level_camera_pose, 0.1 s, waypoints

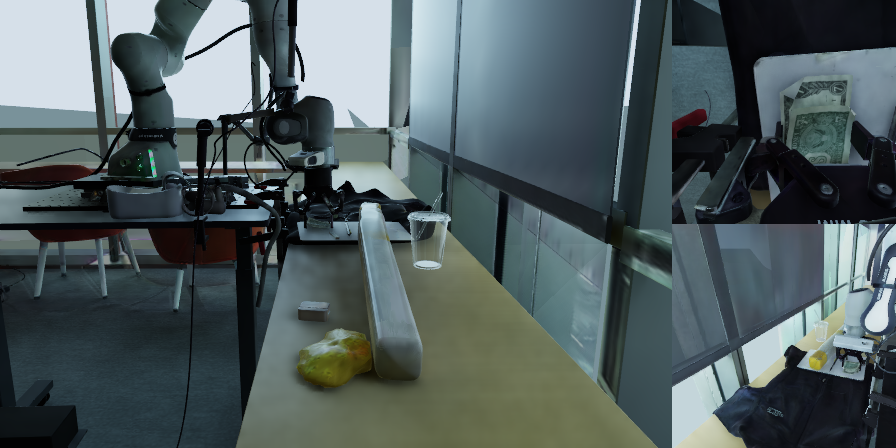R -48 332 1472, 0 100 -1, 100 0 6, 70. Camera 365, 0 22 98, 100 0 0
R488583618500600499600500506070

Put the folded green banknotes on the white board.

R489583617500600500600500508030
